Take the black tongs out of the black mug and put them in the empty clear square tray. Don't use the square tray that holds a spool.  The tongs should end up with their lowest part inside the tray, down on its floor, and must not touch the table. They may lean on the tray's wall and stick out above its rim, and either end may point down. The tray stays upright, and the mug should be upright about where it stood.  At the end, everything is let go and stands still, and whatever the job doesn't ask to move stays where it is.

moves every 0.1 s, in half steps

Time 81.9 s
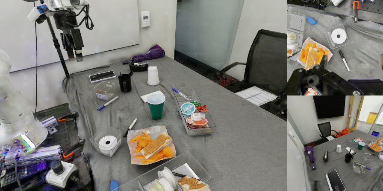C535 R436564396507596472436525573084e326492357

R510506519500510500466
R519514540500520498466
R532520565500532498468
R542524584500540498478
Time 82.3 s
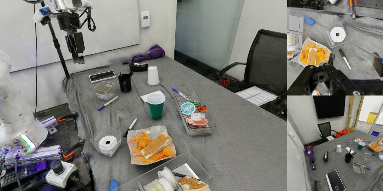C535 R438567400506596472443526578059e330489360

R541520580500540498487
R548522581500542500500
R550522583502544500500
R547518577502542500500
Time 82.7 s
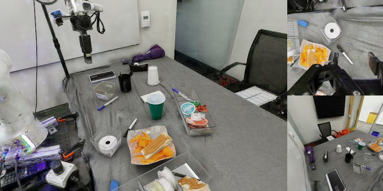C535 R443571412502596471460527587050e341483368

R548520581502542500500
R548522585502544500500
R545520579502542500500
R546520583502542500500
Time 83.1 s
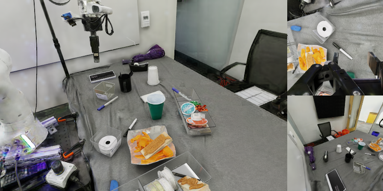C535 R448574422498596472478527594050e353478376

R548522587502544498500
R546520581502542498500
R546522585502542500500
R548524589502544500500
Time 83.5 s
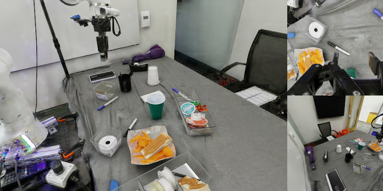C535 R454578433495596472497527596050e364477382

R546522583502542500500
R546524587504542500500
R547524591504542500500
R549524595504542500500
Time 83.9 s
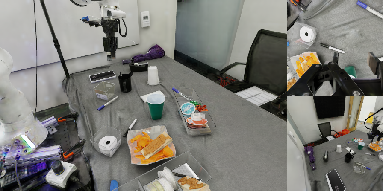C535 R459582444492596474516527595050e377478388

R550526599502542500500
R552528599502542500500
R552528599502540500500
R541520578502532502500
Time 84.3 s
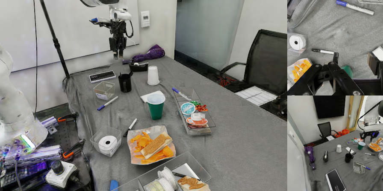C535 R466586457488597478534525591050e389481394

R541520578500530500500
R541520580500532500500
R544520588498536498500
R536516570498528500500
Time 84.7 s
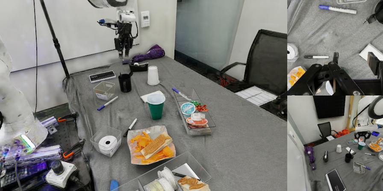C535 R471589468486597482548523585050e399485399

R538518570496530500500
R542520572496532500500
R547522579496536498500
R539518562494528499500
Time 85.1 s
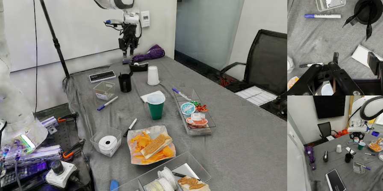C535 R476593479484598485560522577050e407491405

R537530558494532499500
R534536552494534499500
R532540549496536498500
R526528535496526498500
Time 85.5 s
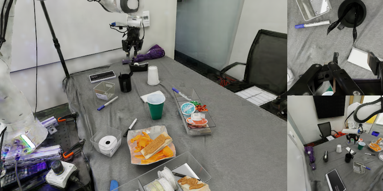C535 R479599486482598486571522567050e413497410

R519530524496522498500
R512530517498522498500
R509530511498520498500
R507528509500518498500
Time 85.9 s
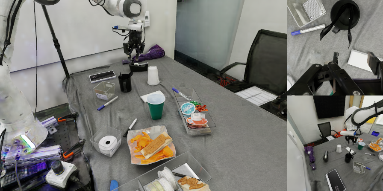C535 R480604488482597487577523560050e416500412

R505524509500516498500
R503520508500516498500
R501518508500514498500
R499518506500514498500
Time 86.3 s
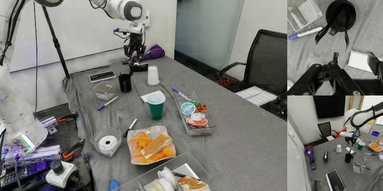C535 R481607489482598488581522555050e417501413

R497518506500514498500
R496514504500512500500
R496508502500508500500
R498502500502506500500
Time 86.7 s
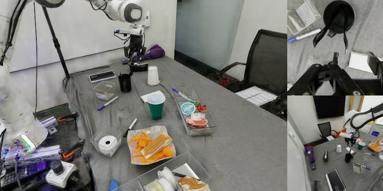C535 R481609489482598488582522552050e417502413

hold
hold
R496498500
R494498499
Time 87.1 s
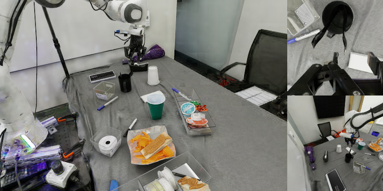C535 R481609490482598489583521551050e417502413

R496498498
R496496498
R496494496
R498494496
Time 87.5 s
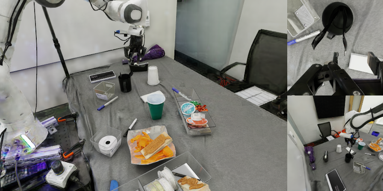C535 R481609490482598489584521551050e417502413

R498494496
R500496498
hold
hold
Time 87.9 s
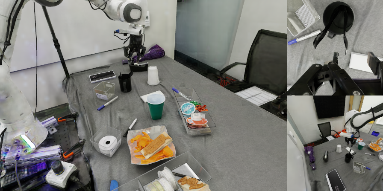C535 R481609490482598489584521551050e416501413

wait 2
R489530495
R479552492502500498500
R479552492
R479554490
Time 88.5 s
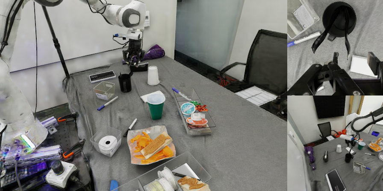C535 R478615489482598490584520551050e416501413

R485548492
R489542493
R493538495
R496534498
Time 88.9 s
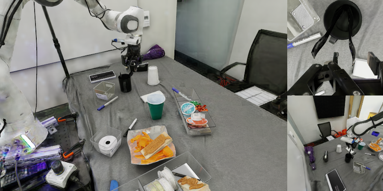C535 R476621487483598490584520551050e416501413

R498530502
R498528504
R499528506
R501526506
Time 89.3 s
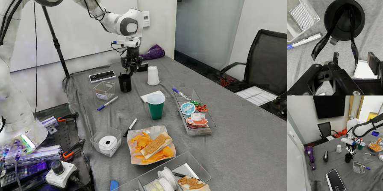C535 R475623486483598490584520550050e416501413

R503526506
R503526506
R503522508
R505518507
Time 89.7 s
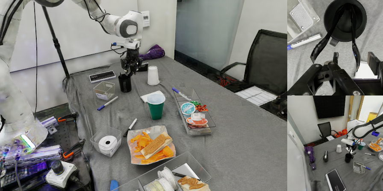C535 R475625486483598490584520550050e417502414

R505514509
R505512509
R505512509
R505512509
R507510507
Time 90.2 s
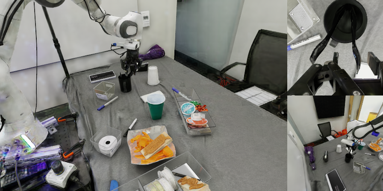C535 R475626486482598490584520550050e417502414

R507508507
R509504505
R508500503
R506498501
